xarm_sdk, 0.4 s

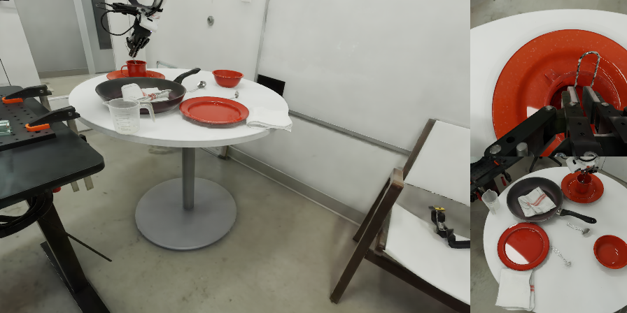R 621 317 121, -18 48 -86, 94 35 0, 13. Camera 29 -756 340, 69 50 -53, 64 -76 11
arm.set_servo_cartesian([620.9, 317.3, 121.0, -179.7, -30.6, 110.4])
arm.set_gripper_position(122)

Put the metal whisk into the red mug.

arm.set_servo_cartesian([618.0, 327.9, 108.8, -179.6, -31.4, 111.3])
arm.set_gripper_position(2)
